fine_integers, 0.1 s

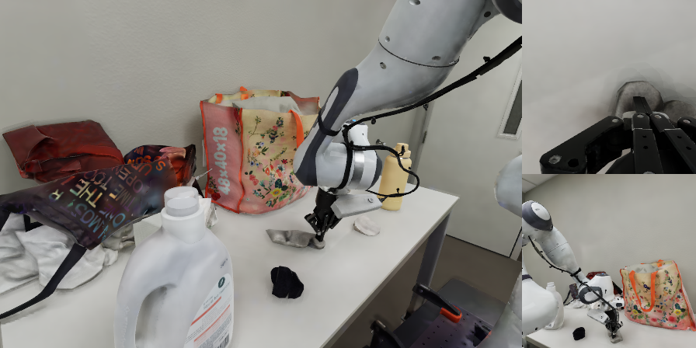R 457 3 34, 16 -4 -99, 19 98 -1, 0. Camera 31 576 450, 74 -59 -32, -61 -79 6
45723,315,3445,2775,29691,-441,0

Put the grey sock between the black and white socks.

41832,-1015,3457,2483,30446,-156,17
